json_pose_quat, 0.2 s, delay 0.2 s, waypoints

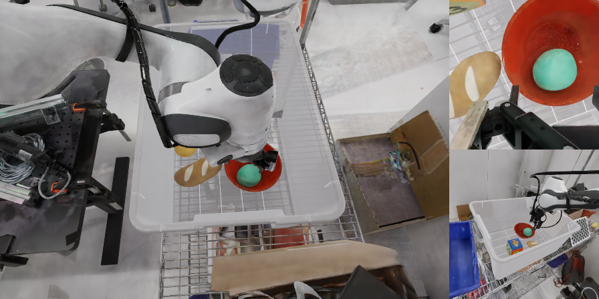R 774 -97 119, 6 7 -100, 95 -32 4, 80. Camera 719 -352 708, 1 45 -89, 100 -3 0
{"arm": {"position": [0.774, -0.097, 0.119], "rotation": [0.009, -0.812, -0.582, -0.046], "gripper": 0.080}}

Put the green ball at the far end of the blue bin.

{"arm": {"position": [0.784, -0.092, 0.121], "rotation": [0.003, -0.813, -0.579, -0.058]}}
